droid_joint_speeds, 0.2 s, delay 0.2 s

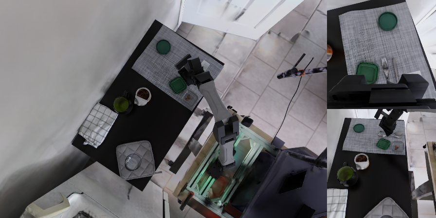R joints -34 133 112 -45 -10 -19, 429 -276 58, 42 -8 -90, -23 -97 -2, 32. Camera 414 -2 1190, 3 -5 -100, -82 -58 0

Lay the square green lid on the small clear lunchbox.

[0.20, -0.13, -0.23, 0.16, 0.18, 0.32, 0.49]
